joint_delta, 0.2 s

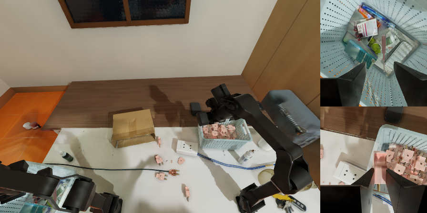R joints 22 91 97 -72 1 11, 334 -176 233, 37 14 -92, 20 -98 -6, 12. L joints 81 85 88 -82 -1 54, 43 592 211, 2 20 -98, 45 -88 -17, 40. Camera -74 67 817, 66 1 -75, -2 -100 -3

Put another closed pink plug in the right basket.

R480573376573515596488 L500500500500500500499
